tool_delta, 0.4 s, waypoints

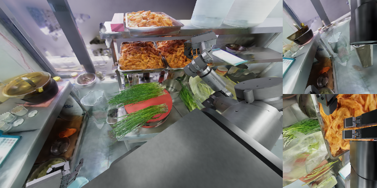R 393 341 688, 27 96 3, -84 25 -49, 42, tips -108 -47 145, -120 -90 145, -99 -110 146, -52 -80 41, -35 -101 41. L -520 717 38, -68 36 64, 69 3 72, 168, tips -105 4 160, -204 186 113, -181 211 113, -46 83 41, -28 103 40. Base. Head -32 48. Camera 776, 0 74 67, 100 0 0

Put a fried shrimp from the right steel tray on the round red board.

R472489511500500501499t500499500i500500500m500500500r500500500l500500499 L500500500500500500500t500500500i500500501m500500500r500500500l500500500 B500500500 E501500
